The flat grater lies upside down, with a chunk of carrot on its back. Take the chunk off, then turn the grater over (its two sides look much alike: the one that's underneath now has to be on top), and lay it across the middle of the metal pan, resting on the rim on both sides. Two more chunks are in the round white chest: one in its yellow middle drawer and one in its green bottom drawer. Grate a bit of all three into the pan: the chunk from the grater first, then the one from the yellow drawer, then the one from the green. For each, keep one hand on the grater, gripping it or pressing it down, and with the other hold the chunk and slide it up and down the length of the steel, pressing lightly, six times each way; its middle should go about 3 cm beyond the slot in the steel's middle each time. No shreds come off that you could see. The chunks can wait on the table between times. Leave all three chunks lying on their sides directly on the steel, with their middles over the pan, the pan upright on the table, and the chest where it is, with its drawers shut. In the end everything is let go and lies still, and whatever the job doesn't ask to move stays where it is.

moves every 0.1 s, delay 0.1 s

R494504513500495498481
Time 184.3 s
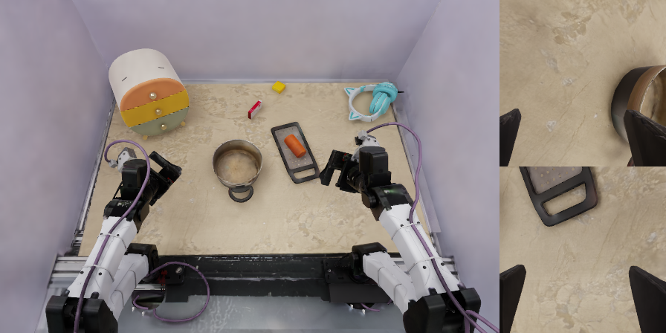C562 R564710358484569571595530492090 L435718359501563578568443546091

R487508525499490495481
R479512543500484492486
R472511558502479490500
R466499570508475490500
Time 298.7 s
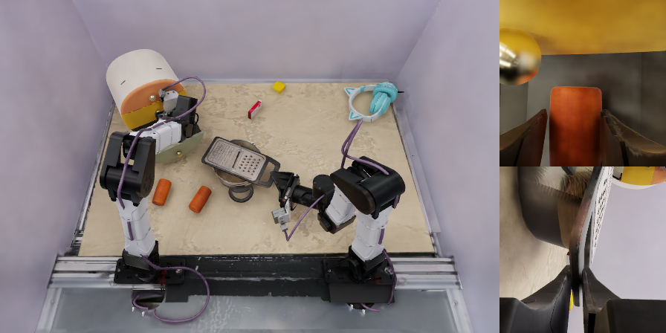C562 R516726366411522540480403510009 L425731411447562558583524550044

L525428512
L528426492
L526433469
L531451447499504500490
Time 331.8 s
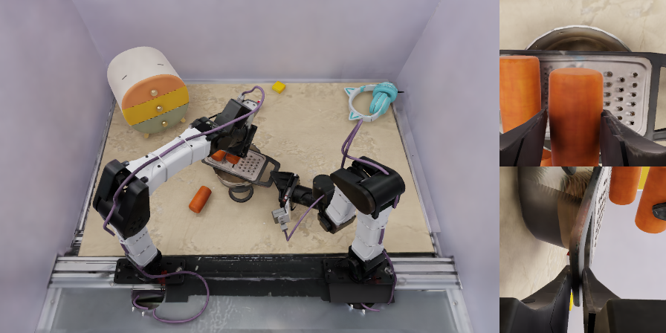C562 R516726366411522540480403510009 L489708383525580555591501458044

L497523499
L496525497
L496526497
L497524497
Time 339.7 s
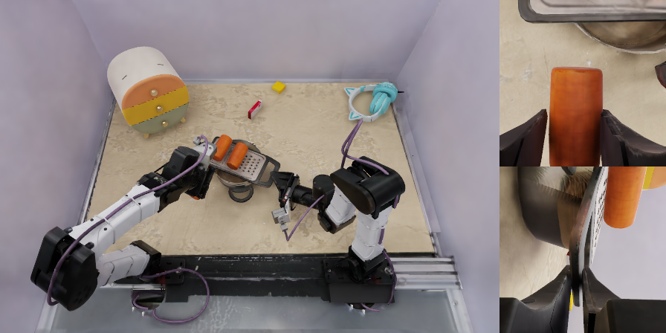C562 R516726366411522540480403510009 L462719358529576558590500455044

L516439500495498503490
L524448506495496504490
L532454511496496503490
L543472518496495503490
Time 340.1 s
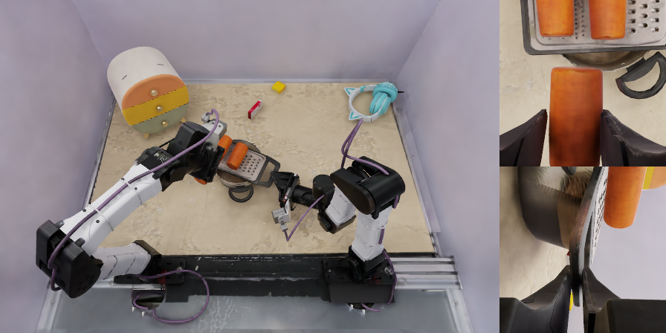C562 R516726366411522540480403510009 L470699361530577556589500453044

L548484522497495503490
L551498525498494502490
L553505527500494501490
L550517526501494500490
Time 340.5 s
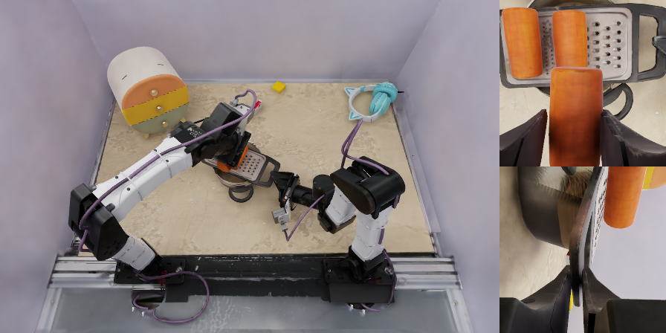C562 R516726366411522540480403510009 L487696369527581552588500453044

L547525527503494499490
L534526521504494498490
L523522517506495496490
L515506512507495495490
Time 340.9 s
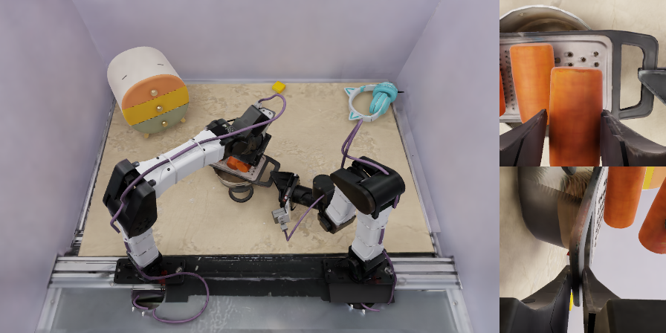C562 R516726366411522540480403510009 L499708374523584549589502455044

L509498508507496496490
L506494505505496497490
L504495503504497498490
L503496501503497499490
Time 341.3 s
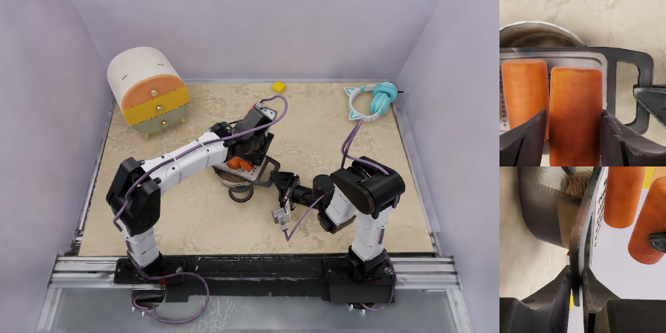C562 R516726366411522540480403510009 L501710377525581553590501456044

L502496501503497499490
L502497500502498499490
L501498500
L499498500
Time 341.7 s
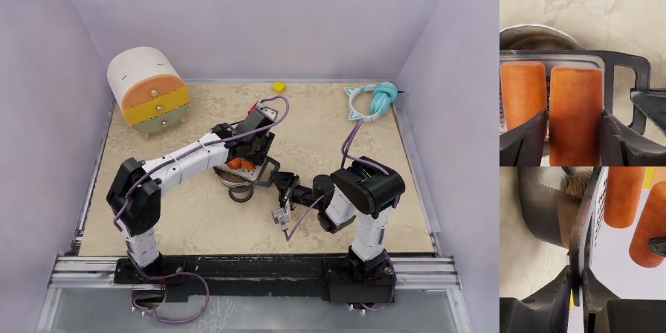C562 R516726366411522540480403510009 L502710377525580554591501458044

L499497500
L500497500
L500497500
L500496500
L500497500
L500497500
L500497500
L500497500
L500497500
L500498500
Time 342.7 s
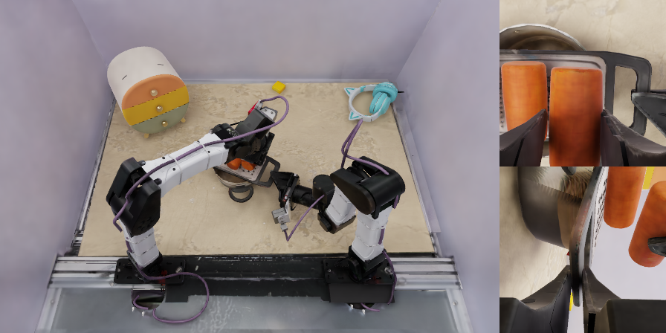C562 R516726366411522540480403510009 L501710377524580555591501458044

hold
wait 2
L500508500
L501516500
L500516500
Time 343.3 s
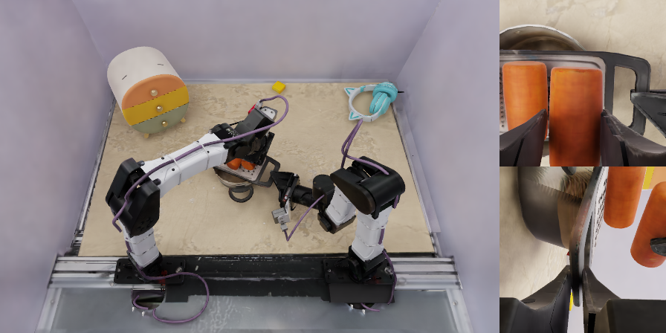C562 R516726366411522540480403510009 L501710377525580555591501458044

L501518500
L502517501
L503518501
L502517501
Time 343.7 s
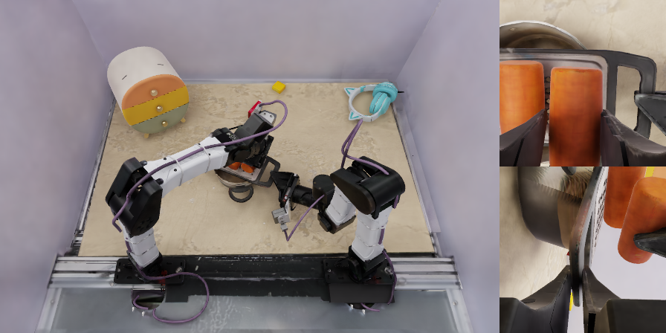C562 R516726366411522540480403510009 L501714377525580555591501458044

L502515501
L503515501
L502518501
L501519500
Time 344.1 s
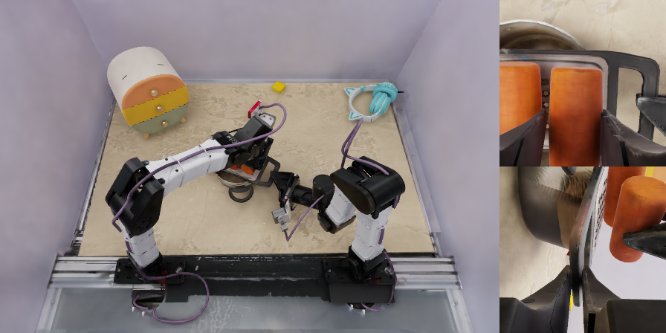C562 R516726366411522540480403510009 L501716377525579556591500458044

L501518500
L501516500
L501514500
L501513500
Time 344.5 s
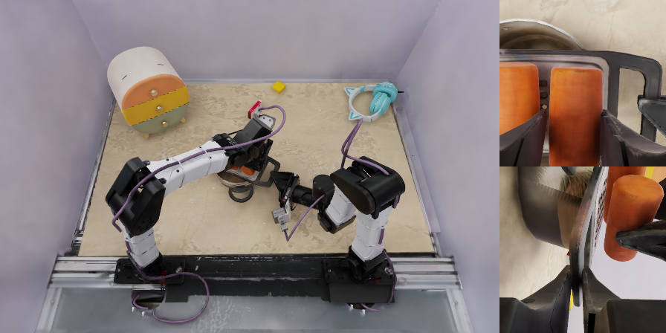C562 R516726366411522540480403510009 L501717377526579556591500458044

L501514500
L500513499498500502490
L500512499
L499507499
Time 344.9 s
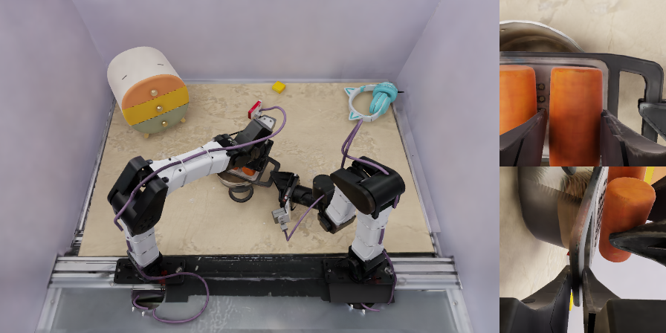C562 R516726366411522540480403510009 L502719377525579556591500458044

L500503499
L499503499
L499503499
L499503499
L499503499
L499503499
L499503499
L499503499
L499503499
L499503499
L499503499
L499502499
R500500500500500500540 L499502499499500501514
R500500500500500500540 L499502499499500501510
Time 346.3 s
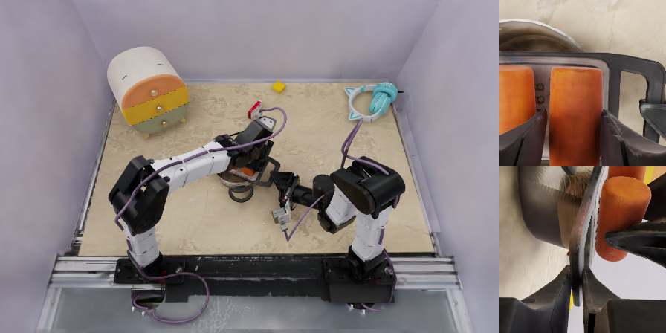C562 R516727366411523539480403511011 L502720377525579556591500458044

R500499500500500500540 L499502499499500501510
R498488504505500503508 L500498499
R497483506506500504505 L500493500
R497482506507500504500 L500493500
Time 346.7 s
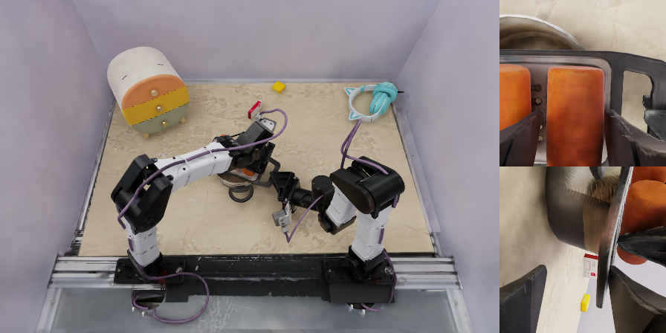C562 R517731364412529538476404517053 L502722377524580554591501458054

R497483506506500504500 L500493500
R497484505506500504500 L500493500
R508482500505500503500 L500477500
R519481495504500503500 L500461500
